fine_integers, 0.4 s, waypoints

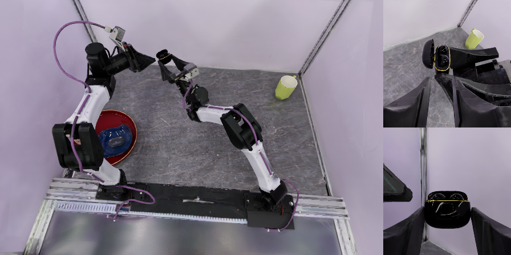R 463 145 310, 54 52 66, 69 -73 1, 54. L 437 205 339, 67 -74 1, -68 -61 41, 23. Camera -191 6 919, 50 3 -87, 7 -100 1
46265,14527,31037,-9953,-4063,-22125,5420,43750,20499,33925,17316,-3612,14475,2336

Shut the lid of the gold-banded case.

46318,14607,30722,-10038,-4038,-22127,1292,43750,20499,33925,17316,-3612,14475,2311
